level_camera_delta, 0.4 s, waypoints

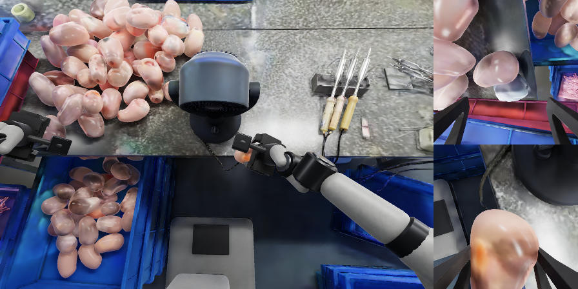R 87 619 181, -43 87 26, 32 -12 94, 57. L -518 543 212, -31 91 26, -28 17 -94, 75. Camera 705, -2 94 33, 100 2 0

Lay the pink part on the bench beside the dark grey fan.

R599501566501525506479 L500500500500500500501
